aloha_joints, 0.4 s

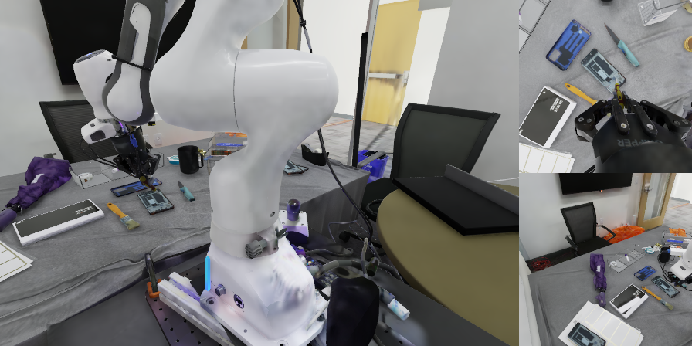R joints -47 11 51 -148 -56 152 -78, 445 32 113, 14 -24 -96, -77 -64 5, 18. Camera -315 224 433, 72 -58 -38, -63 -78 0
[-0.812, 0.187, 0.895, -2.585, -0.971, 2.645, -1.356, 0.20]

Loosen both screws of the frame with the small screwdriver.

[-0.489, 0.277, 0.874, -2.618, -1.299, 2.154, -0.425, 0.00]
